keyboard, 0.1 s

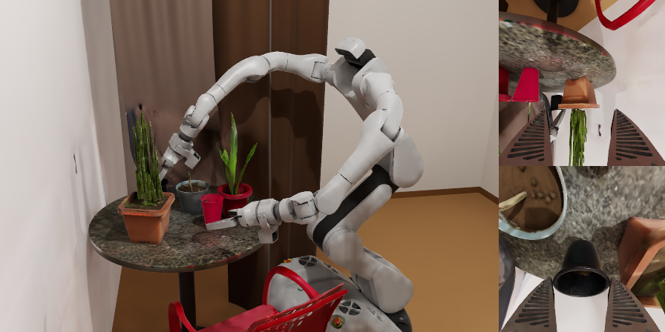R -379 737 1816, -53 84 10, -8 7 -99, 101. L -97 724 1455, -78 36 51, -55 0 -84, 112. Camera 895, 0 34 94, 100 0 0

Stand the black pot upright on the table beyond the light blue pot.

R> a3 f5 w2 x6
